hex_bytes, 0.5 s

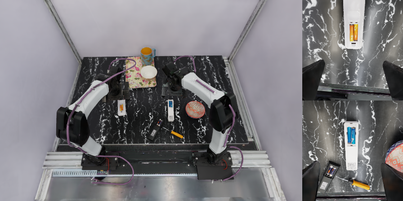R 115 826 511, 1 94 34, 100 0 -4, 100. L -204 823 483, -4 94 34, 99 0 13, 100. Camera 958, -1 86 50, 100 1 0

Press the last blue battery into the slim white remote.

done
